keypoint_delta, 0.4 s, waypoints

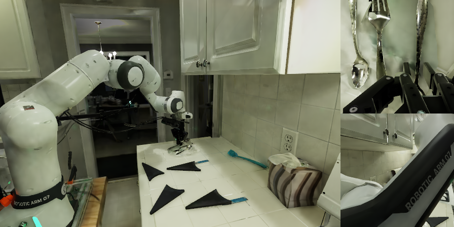R 43 443 1037, 0 100 0, -66 0 75, 26. Camera 462, -1 23 97, 100 4 0

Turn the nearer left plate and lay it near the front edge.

R498489498498500502505500496
